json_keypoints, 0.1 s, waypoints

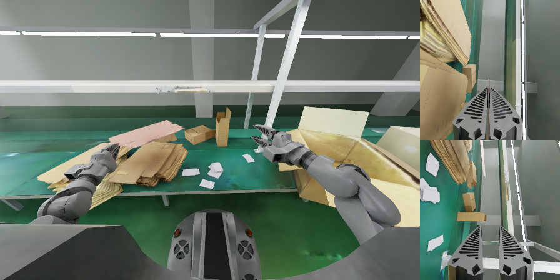R 294 -200 342, 93 37 -5, 5 1 100, 50. L 289 510 262, 97 22 -1, 0 5 100, 3. Base. Head 0 30. Camera -236 26 609, 86 0 -51, 0 -100 0
{"right": {"points": [183.2, -244.6, 347.6, 292.7, -200.1, 307.2, 296.0, -199.5, 377.0]}, "left": {"points": [172.2, 483.2, 264.1, 289.1, 510.8, 273.9, 289.1, 509.6, 250.9]}, "base": [0.0, 0.0, 0.000], "head": [0.000, 0.530]}

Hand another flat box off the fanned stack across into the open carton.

{"right": {"points": [161.0, -202.2, 337.9, 260.5, -136.6, 300.3, 262.1, -136.1, 369.8]}, "left": {"points": [188.1, 432.1, 275.1, 307.9, 440.5, 284.2, 307.8, 439.7, 264.3]}, "base": [-0.3, 0.1, 0.000], "head": [0.000, 0.527]}
